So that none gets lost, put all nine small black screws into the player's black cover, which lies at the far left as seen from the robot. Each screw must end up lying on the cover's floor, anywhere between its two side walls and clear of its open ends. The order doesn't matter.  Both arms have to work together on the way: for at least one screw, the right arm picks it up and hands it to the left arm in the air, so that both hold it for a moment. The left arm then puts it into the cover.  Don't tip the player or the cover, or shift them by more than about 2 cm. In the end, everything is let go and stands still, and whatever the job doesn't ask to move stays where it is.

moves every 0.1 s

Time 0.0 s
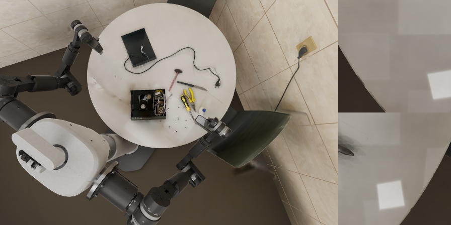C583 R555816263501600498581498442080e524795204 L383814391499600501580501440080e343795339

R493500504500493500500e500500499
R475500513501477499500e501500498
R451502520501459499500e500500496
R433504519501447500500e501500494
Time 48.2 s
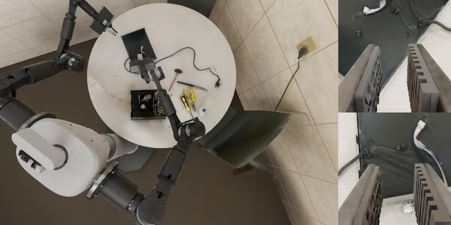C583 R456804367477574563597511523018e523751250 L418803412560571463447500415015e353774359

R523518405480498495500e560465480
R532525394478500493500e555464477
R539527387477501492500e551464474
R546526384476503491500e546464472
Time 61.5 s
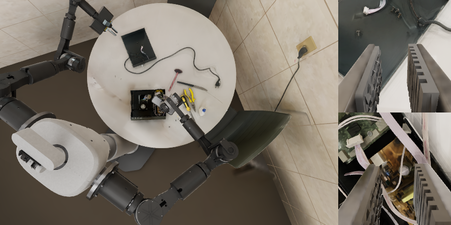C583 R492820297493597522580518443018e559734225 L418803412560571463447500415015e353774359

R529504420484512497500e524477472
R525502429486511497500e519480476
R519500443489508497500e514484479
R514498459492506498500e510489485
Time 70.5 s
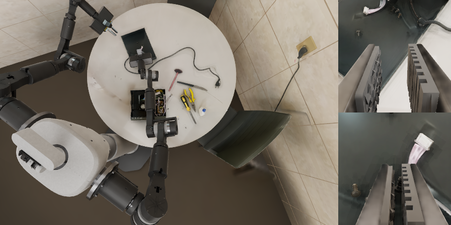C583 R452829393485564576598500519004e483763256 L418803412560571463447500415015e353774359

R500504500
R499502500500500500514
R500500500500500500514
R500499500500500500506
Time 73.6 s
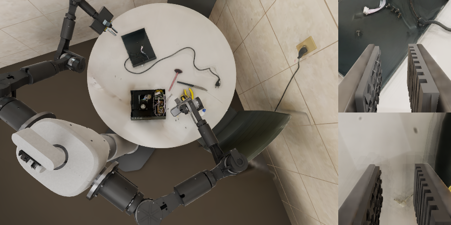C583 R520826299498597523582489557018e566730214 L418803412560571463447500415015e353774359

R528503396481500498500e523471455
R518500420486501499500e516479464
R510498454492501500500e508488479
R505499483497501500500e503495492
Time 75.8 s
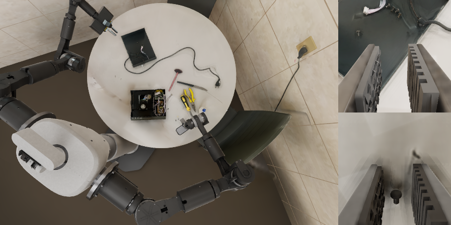C583 R529834264500600501582500557015e573725200 L418803412560571463447500415015e353774359

R500500500500500500492
R500501500500499500493
R500501500500499500495
R499500499500500500495
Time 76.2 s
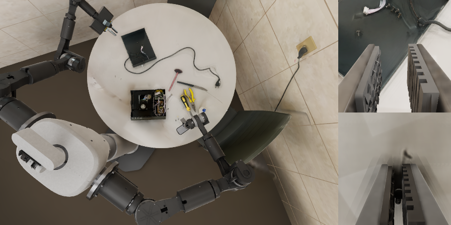C583 R530834264500600501582499557004e573725200 L418803412560571463447500415015e353774359

hold
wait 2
R500501499500500500505
R500495500
R499488500
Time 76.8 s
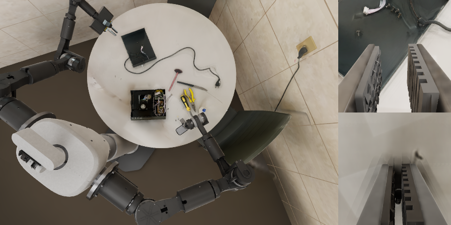C583 R528833264500600501582500557004e573724200 L418803412560571463447500415015e353774359

R500486501
R501486501
R501485501
R500491501
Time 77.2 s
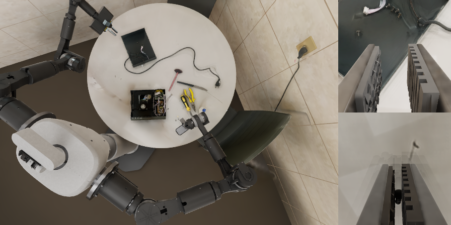C583 R528828264499600500582500557004e573721199 L418803412560571463447500415015e353774359

R500497501
hold
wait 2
R499501511502500500500e498503505
R496501542507499500500e493510517
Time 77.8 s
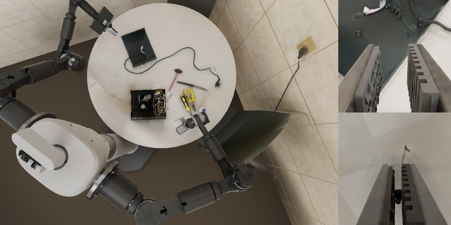C583 R529827268500600503582498557004e572722201 L418803412560571463447500415015e353774359

R488499581514499499500e485521534
R475493615521500500500e475530549
R460486637525500502500e463538559
R448479647527502505500e450545564
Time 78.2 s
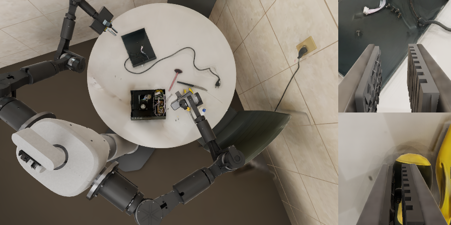C583 R519822319501593536583479552004e560735221 L418803412560571463447500415015e353774359

R436475643526505508500e436548564
R429474632524507510500e424548562
R424482611519509513500e414544554
R423494587514510515500e409538545
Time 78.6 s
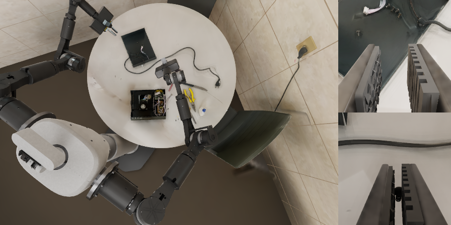C583 R495813373496575566591476533004e530753245 L418803412560571463447500415015e353774359

R420506564508509516500e407529536
R419519541503508515500e411521526
R420525523500506514500e420512518
R425526509497504512500e433506512
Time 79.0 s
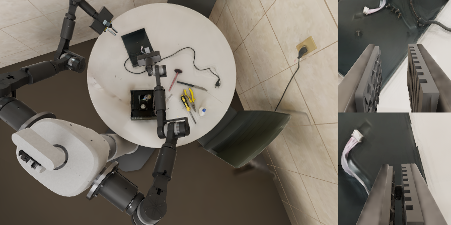C583 R465820390490571570597492521004e497761255 L418803412560571463447500415015e353774359

R439522500497502509500e450502507
R459512498498501506500e470500503
R482505498499500503500e488499501
R495500500
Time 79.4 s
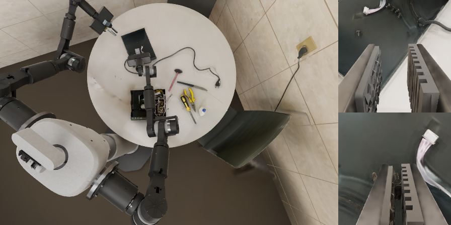C583 R451824390486571569598500520004e484761257 L418803412560571463447500415015e353774359

hold
hold
hold
R499503500500500500490
R499507500
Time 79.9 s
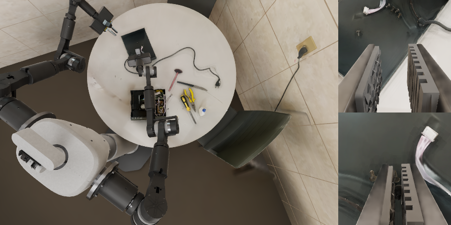C583 R451826390486571569598500520004e484761257 L418803412560571463447500415015e353774359

R499508500
R499507500
R499505500
R499504500
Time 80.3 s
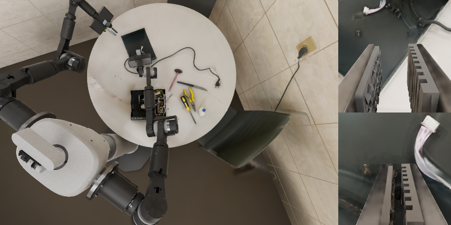C583 R452829390486571569598500519004e483761257 L418803412560571463447500415015e353774359

R500503500
R500503500
R499502500500500500515
R499500500500500500515
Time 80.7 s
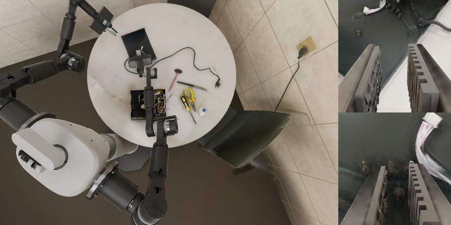C583 R452830390486571569598500520015e483761258 L418803412560571463447500415015e353774359

R500500500500500500506
hold
hold
hold
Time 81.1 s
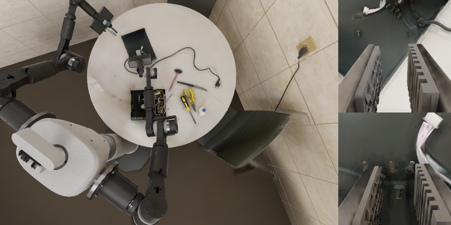C583 R451830390486571569598500520018e483761258 L418803412560571463447500415015e353774359

R500494500
R500488500
R500485500
R501492500e507496502
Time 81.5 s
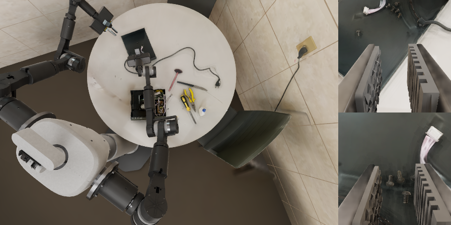C583 R450825390486571569598500520018e484761257 L418803412560571463447500415015e353774359

R501498501e505495502
R503500500
hold
hold
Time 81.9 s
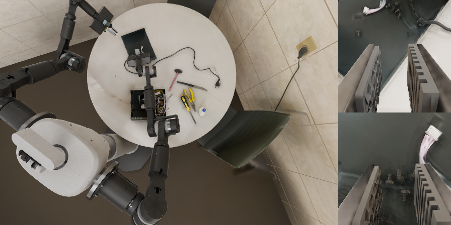C583 R450825389486571569598500520018e485760258 L418803412560571463447500415015e353774359

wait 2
R501499500e500498501
R504496501499502501500e504498501
R509493501499504503500e508498501
R512489500499505505500e515498499
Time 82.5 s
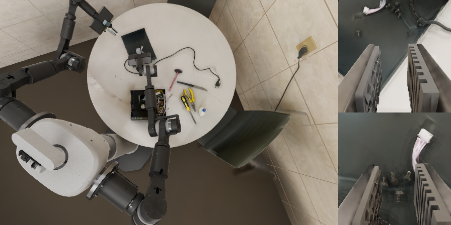C583 R452823390486572568599504516018e488760258 L418803412560571463447500415015e353774359

R516488498499506505500e520497499
R519486497498508506500e524496498
R521485495497509507500e526494498
R522483492497509508500e530493497
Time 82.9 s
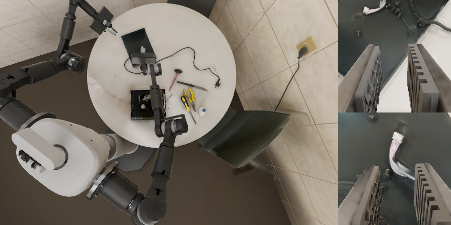C583 R458818388486573567599515504018e496758257 L418803412560571463447500415015e353774359

R523485487496509508500e534491496
R523487483494510508500e536489495
R523490478493511508500e536487494
R523492473492512508500e538485492
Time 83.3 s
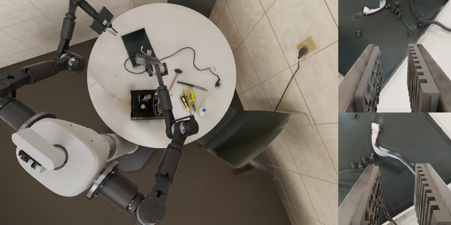C583 R466813380485576563595529487018e510754255 L418803412560571463447500415015e353774359

R524496467490513508500e539483491
R524499461489513507500e539481489
R526503455488513506500e539480487
R528506451487514505500e538479486
